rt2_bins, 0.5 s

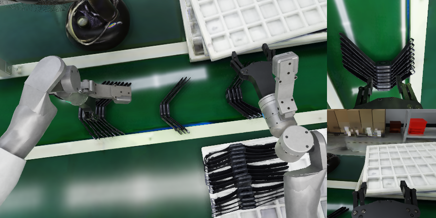R 573 -242 219, 97 11 -23, 12 -99 1, 72. L 516 201 87, 0 -1 -100, -100 6 0, 49. Camera 295 -39 863, 24 5 -97, -11 -99 -8

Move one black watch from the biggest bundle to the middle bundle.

0 128 128 128 128 128 128 0 128 128 117 127 128 129 82
